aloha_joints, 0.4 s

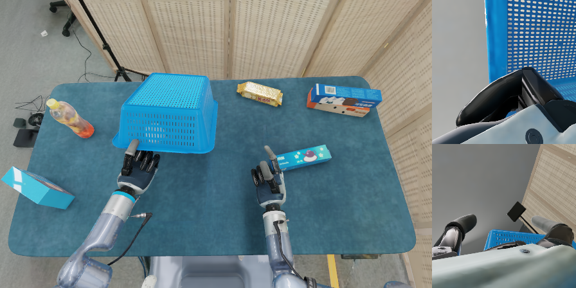R joints 24 -109 32 -112 -44 76 63, 443 -142 259, 63 35 70, 78 -24 -58, 69, tips 11 88 126, 3 144 142, -6 84 87, -22 83 79, -40 84 73. L joints -8 -117 -71 -127 1 58 -29, 468 191 311, 77 -9 63, 63 2 -78, 1, tips -11 103 102, 3 114 133, 14 80 94, 26 83 71, 44 81 67. Camera 229 -31 846, 39 3 -92, 3 -100 -3
[-0.138, -2.037, -1.232, -2.224, 0.023, 1.006, -0.503, 0.01, -0.011, 0.103, 0.102, 0.003, 0.114, 0.133, 0.014, 0.080, 0.094, 0.026, 0.083, 0.071, 0.044, 0.081, 0.067, 0.425, -1.908, 0.561, -1.963, -0.776, 1.318, 1.094, 0.65, 0.011, 0.088, 0.126, 0.003, 0.144, 0.142, -0.006, 0.084, 0.087, -0.022, 0.083, 0.079, -0.040, 0.084, 0.073]

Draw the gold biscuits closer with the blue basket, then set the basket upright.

[-0.337, -2.108, -1.166, -2.130, 0.183, 1.092, -0.624, 0.00, -0.011, 0.103, 0.103, 0.003, 0.114, 0.133, 0.014, 0.080, 0.094, 0.026, 0.083, 0.071, 0.044, 0.081, 0.067, 0.490, -2.042, 0.607, -1.929, -0.756, 1.393, 1.151, 0.66, 0.011, 0.088, 0.126, 0.003, 0.144, 0.142, -0.006, 0.084, 0.087, -0.022, 0.083, 0.079, -0.040, 0.084, 0.073]
